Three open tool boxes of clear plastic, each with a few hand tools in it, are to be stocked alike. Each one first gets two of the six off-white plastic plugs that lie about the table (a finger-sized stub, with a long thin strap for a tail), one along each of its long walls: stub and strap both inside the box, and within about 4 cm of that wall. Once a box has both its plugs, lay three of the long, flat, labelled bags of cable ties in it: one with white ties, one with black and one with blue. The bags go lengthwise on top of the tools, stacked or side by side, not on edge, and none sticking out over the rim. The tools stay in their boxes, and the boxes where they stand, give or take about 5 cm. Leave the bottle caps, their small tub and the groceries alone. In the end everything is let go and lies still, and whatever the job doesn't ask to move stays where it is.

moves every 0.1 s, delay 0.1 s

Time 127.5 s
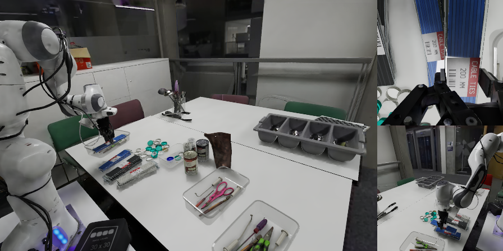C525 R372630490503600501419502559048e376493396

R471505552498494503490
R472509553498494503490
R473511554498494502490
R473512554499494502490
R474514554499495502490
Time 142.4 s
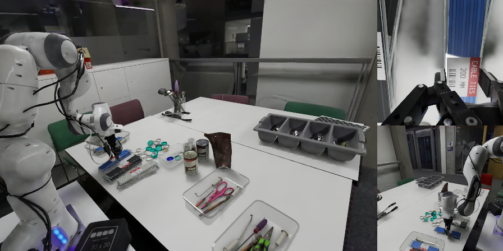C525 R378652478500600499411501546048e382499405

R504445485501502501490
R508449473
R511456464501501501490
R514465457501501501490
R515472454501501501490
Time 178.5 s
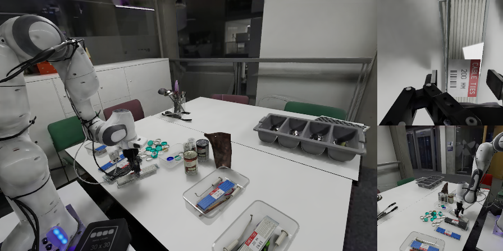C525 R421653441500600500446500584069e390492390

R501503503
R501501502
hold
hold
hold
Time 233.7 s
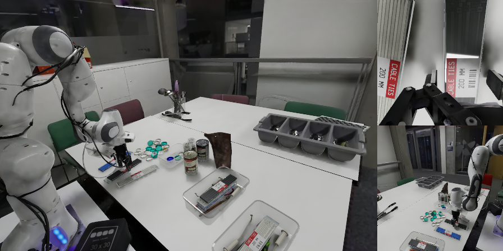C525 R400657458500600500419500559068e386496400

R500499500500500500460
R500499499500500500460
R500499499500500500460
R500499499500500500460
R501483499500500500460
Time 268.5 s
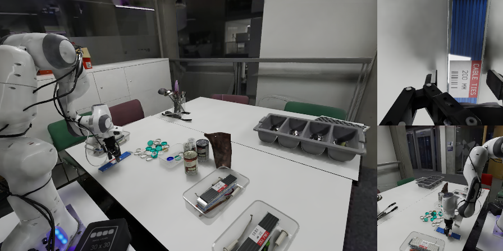C525 R378655477501600499416501555069e380500407

R500504505
R500503504
R500501502
hold
hold
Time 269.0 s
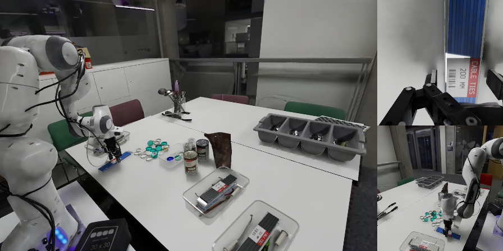C525 R378657479500600500417500555069e381501409

hold
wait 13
R500499499500500500460
R500499498500500500460
R500499498500500500460
R500499498500500500460
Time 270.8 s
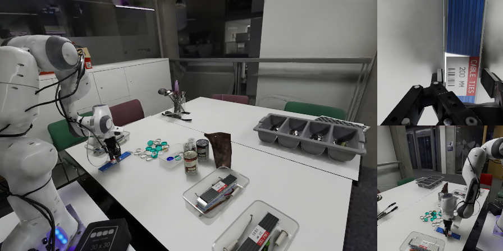C525 R378656479500600500417500555052e381501409

R500500498500500500460
R500499499500500500460
R501484499500500500460
R501468499
R506456492
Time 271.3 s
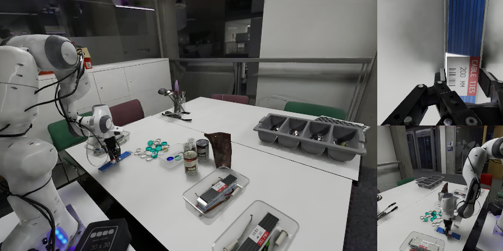C525 R378655479501600500416500555048e380500407

R511449484
R517454473499501502490
R522461465
R525470461499501502490
R526477459
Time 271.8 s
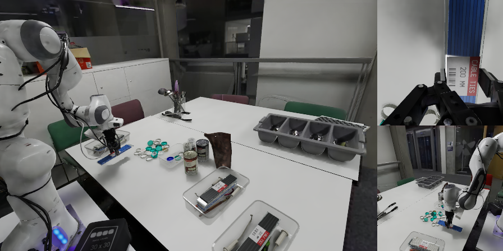C525 R384641473501600500418501557048e378492394

R527482459
R527486460500500502490
R528488460
R530490461500501501490
R531491463
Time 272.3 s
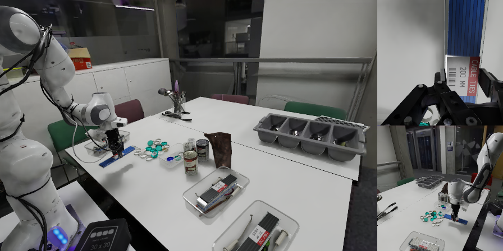C525 R395636458501600499419501558048e376487381

R532493464
R532494465501501502490
R533495466
R533495467
R534496467502501501490
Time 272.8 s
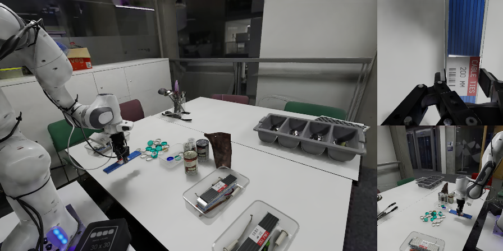C525 R407635444501600498420502560048e375485373

R534496468
R535496469
R536496470503501501490
R537497470
R538497470
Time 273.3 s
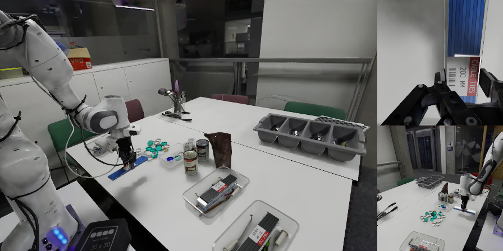C525 R419634430500600498422501562048e375484367

R539497470502500500490
R540497470
R541497470502500499490
R542498469
R542498469501500498490
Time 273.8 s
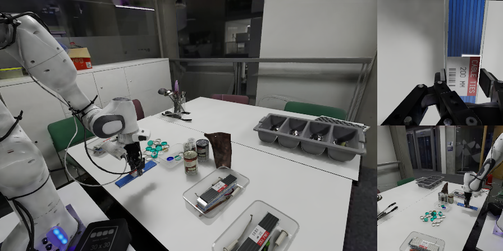C525 R432634418499600499423500564048e377484364

R544498470
R545498471501500499490
R547498472
R549499471500500499490
R550501471
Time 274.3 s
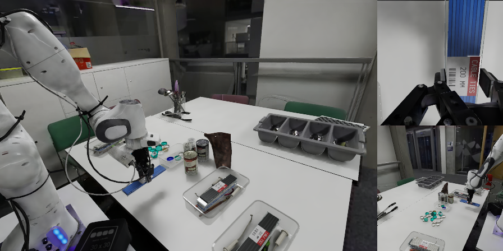C525 R444633406500600501425499566048e379484362

R550503470
R551504470499499500490
R552504469498500500490
R552504470
R551504470499500501490
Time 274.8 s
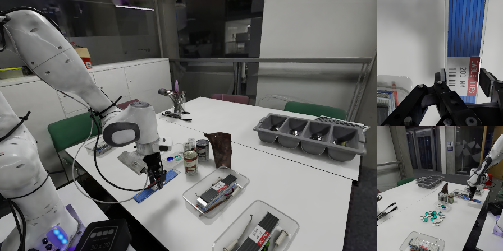C525 R459633395501600501426500568048e384485363

R551504471
R551504471499501502490
R552504472
R552504472
R552505473500501502490
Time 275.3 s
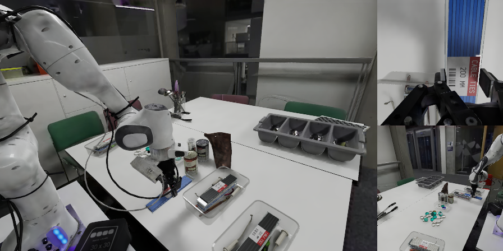C525 R474633384502600500428501569048e392487366

R552505473
R553506473
R553506473500500502490
R554506474
R554506474501500502490
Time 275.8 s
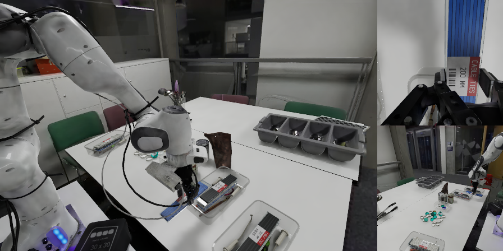C525 R489632373502600499429502571048e401490368

R554507475501501502490
R554507475
R555508476
R555508477
R556509478501500501490
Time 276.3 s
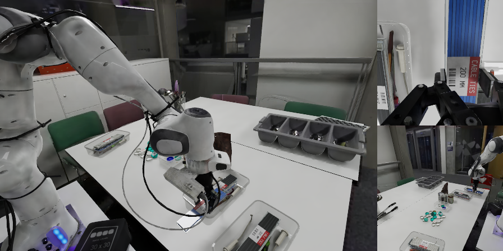C525 R504632363501600499431502573048e411495370

R556510479
R556511480
R556511481503500501490
R557513481503500501490
R558514481503500501490
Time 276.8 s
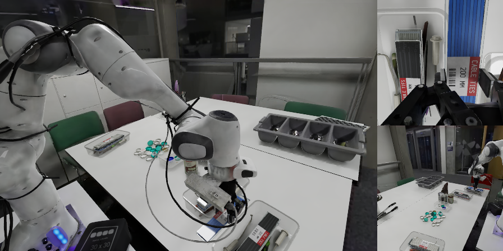C525 R520632354501600497433503574048e421502370

R556516483503499501490
R552517486503499501490
R545517491503498501490
R538520495504498501490
R531522498504498501490
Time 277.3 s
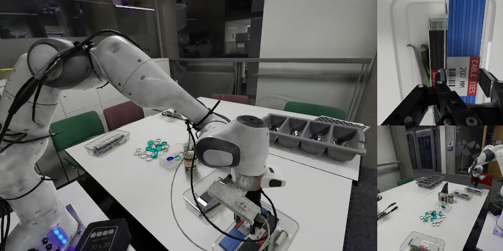C525 R535634346501600497434503575048e431511368

R526522500504498501490
R522521501504498500490
R518519503504498500490
R514518504504498500490
R512515504504498500490
